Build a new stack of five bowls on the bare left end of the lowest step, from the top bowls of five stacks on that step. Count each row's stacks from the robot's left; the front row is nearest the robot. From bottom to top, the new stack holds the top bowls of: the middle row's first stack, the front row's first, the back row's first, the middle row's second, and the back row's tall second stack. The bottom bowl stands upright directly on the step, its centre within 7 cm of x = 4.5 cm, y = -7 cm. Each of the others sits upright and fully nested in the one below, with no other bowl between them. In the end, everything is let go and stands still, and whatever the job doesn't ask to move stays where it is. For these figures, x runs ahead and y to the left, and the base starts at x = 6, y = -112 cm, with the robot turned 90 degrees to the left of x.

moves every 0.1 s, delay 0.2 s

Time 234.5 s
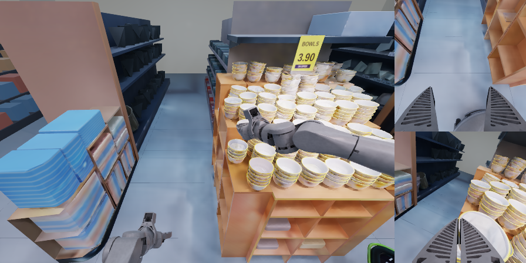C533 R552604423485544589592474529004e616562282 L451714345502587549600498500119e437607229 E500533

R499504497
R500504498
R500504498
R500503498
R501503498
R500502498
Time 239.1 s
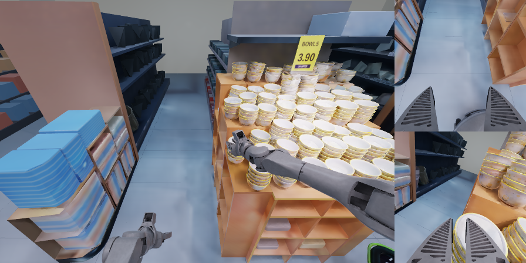C533 R549640440484544589592473530030e593582287 L451714345502587549600498500119e437607229 E500533

R500505498
R498498498
R497492498
R496486499
R497483500
R497482501
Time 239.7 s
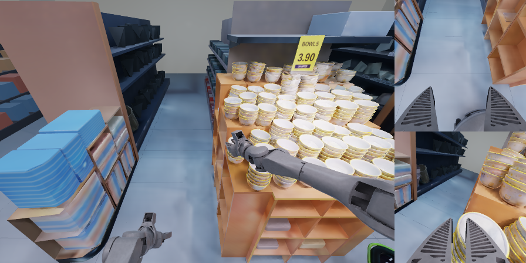C533 R548640439484545588591473530030e594581287 L451714345502587549600498500119e437607229 E500533

R498483501
R499488501
R500493501
R501496501
R501497502
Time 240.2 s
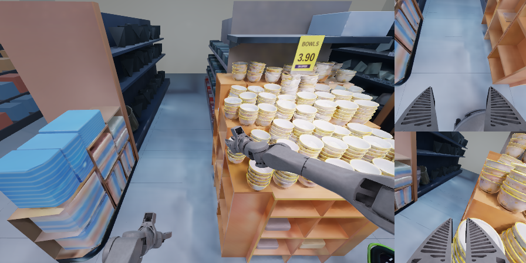C533 R547634439484545588591473530030e596580288 L451714345502587549600498500119e437607229 E500533

R501497502
R501497501
R500498501
hold
hold
